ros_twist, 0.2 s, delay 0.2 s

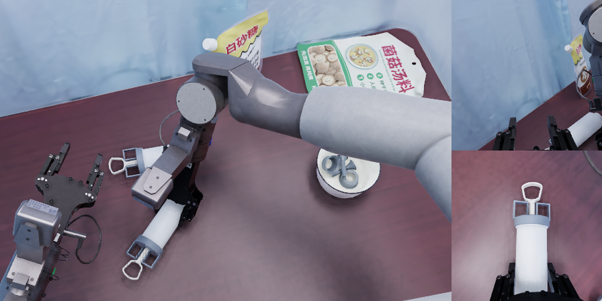R 385 113 28, -38 38 -84, 71 71 0, 43. L 453 223 192, 87 -49 -6, -48 -83 -28, 44. Camera 105 85 846, 42 -11 -90, -26 -97 0

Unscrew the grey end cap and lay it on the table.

right_twist: {linear: {x: 0.019, y: -0.033, z: 0.129}, angular: {x: 0.06, y: -0.08, z: -0.05}}
right_gripper: {position: 0.000}
left_twist: {linear: {x: -0.010, y: -0.053, z: -0.010}, angular: {x: 0.33, y: -0.35, z: -0.17}}
left_gripper: {position: 0.045}
